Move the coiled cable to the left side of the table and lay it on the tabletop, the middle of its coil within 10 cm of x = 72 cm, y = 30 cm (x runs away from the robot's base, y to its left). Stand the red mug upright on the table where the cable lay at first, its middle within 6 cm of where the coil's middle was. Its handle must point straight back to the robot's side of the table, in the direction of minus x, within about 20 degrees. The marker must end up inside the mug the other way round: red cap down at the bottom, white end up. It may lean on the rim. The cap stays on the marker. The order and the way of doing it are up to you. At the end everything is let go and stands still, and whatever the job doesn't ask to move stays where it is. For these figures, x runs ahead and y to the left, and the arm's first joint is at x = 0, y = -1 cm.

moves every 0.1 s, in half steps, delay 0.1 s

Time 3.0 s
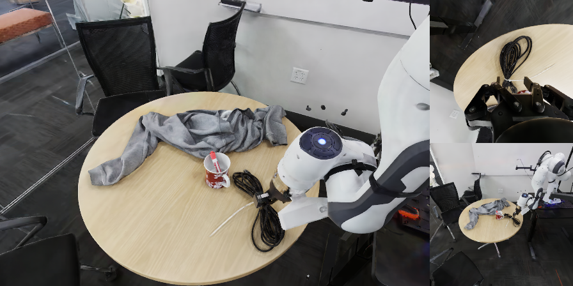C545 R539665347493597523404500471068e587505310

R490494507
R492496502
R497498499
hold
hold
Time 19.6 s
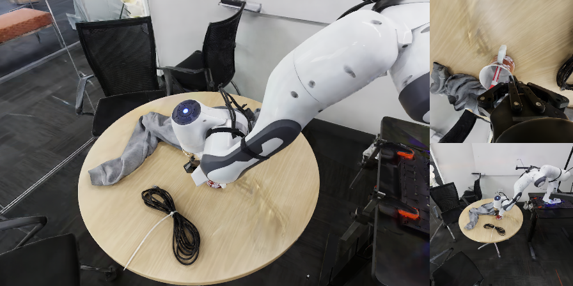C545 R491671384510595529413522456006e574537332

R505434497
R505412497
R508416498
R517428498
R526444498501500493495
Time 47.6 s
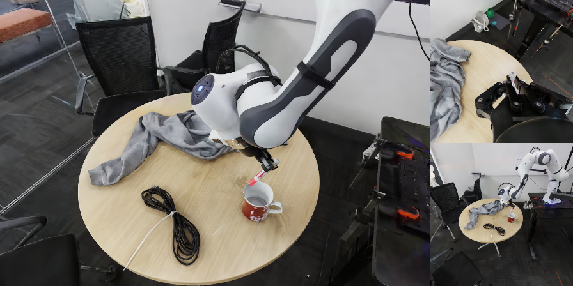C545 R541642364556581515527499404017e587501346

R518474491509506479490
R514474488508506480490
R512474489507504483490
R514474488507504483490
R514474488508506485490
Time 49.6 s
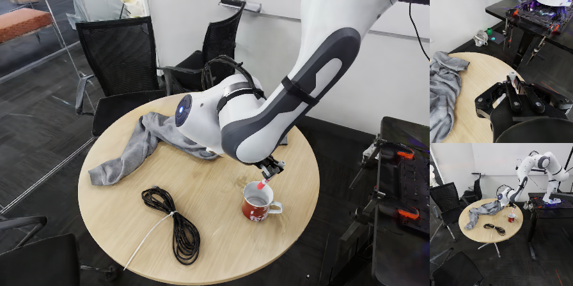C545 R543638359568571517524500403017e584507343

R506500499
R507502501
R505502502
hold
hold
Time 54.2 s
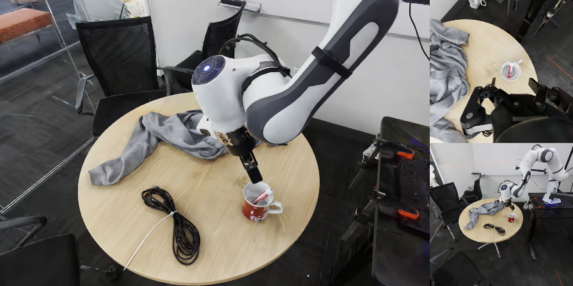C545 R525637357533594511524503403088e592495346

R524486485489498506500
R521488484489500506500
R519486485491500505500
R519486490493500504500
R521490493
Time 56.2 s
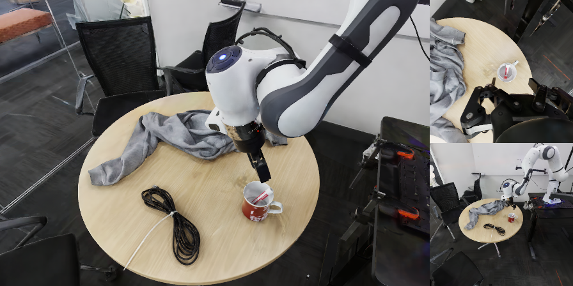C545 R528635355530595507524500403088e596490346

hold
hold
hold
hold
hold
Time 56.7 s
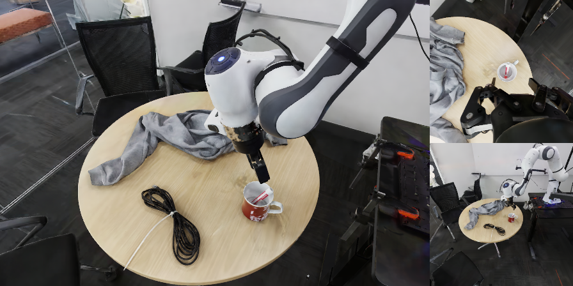C545 R528636355530595507524500403088e595491346

hold
hold
hold
hold
hold
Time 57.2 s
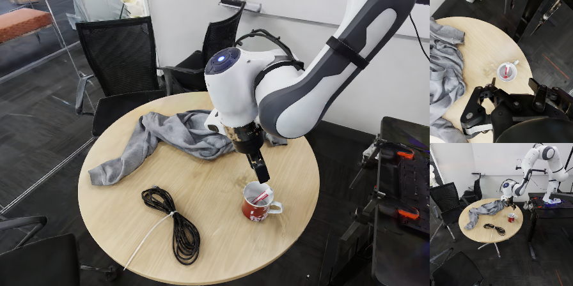C545 R528636355530595507524500403088e595491346

hold
hold
hold
hold
hold
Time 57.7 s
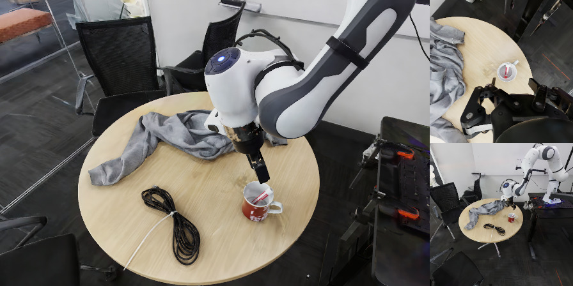C545 R528636355530595507524500403088e595491346

done
